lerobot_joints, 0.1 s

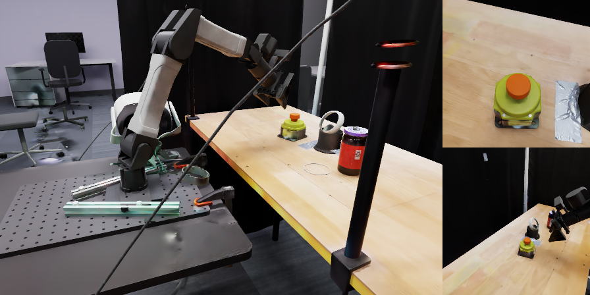R joints 23 116 97 -20 0 0, 506 216 148, 71 31 -63, 40 -92 0, 74. Camera 8 -718 398, 28 89 -37, 95 -30 0
{"j1.pos": 23.1, "j2.pos": 116.5, "j3.pos": 97.1, "j4.pos": -19.7, "j5.pos": -0.2, "j6.pos": -0.3, "grip.pos": 99}

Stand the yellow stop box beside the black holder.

{"done": true}
